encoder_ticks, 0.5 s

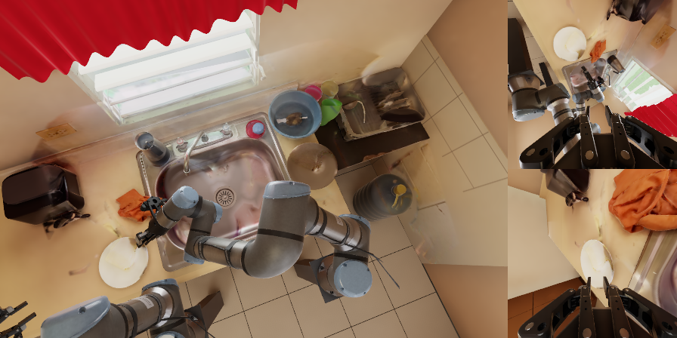R joints -30 -131 -99 2 125 58, 364 352 285, -21 77 -61, 15 -59 -79, 28. L joints -1 -94 -83 -151 67 21, 245 571 586, 38 -78 -49, 86 9 51, 35. Camera 173 -26 1395, 28 -10 -95, -34 -94 0
1706,562,924,2071,3465,2713,28,2035,979,1105,333,2809,2290,35

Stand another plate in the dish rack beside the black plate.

1717,475,939,2149,3457,2723,28,2035,979,1105,333,2809,2290,35
